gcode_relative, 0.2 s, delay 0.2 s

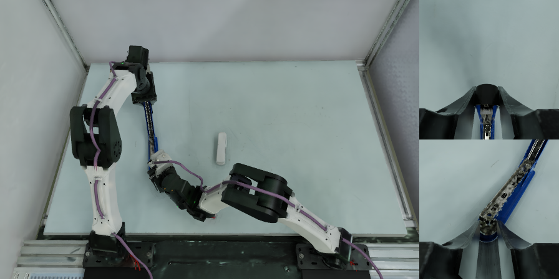R 269 229 25, 73 65 -19, 66 -75 -3, 23. L 509 270 88, 46 8 -88, 17 -99 0, 28. Camera -170 3 961, 51 4 -86, 2 -100 -4

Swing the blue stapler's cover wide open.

T1 G91 G1 X-0.6 Y-0.1 Z0.0 A-0.1 B0.0 C0.2 S22.3
T2 G91 G1 X0.1 Y0.9 Z0.0 A0.0 B0.0 C0.0 S24.7
